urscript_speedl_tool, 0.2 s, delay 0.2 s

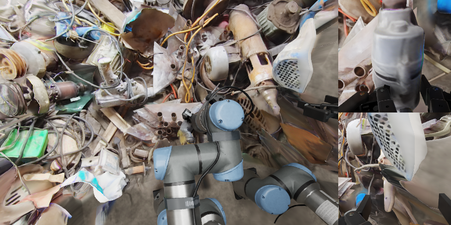R 484 485 82, -8 90 44, 98 0 18, 87. L 160 700 12, -5 100 -6, 80 0 -60, 39. Camera 915, 9 99 9, 100 -9 0

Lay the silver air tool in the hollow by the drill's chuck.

speedl(in_tool([0.000, 0.000, 0.000, 0.00, 0.00, 0.00]), a=5) # right
rq_move(1) # right
speedl(in_tool([-0.006, -0.050, -0.021, 0.02, 0.01, 0.44]), a=5) # left
rq_move(254) # left
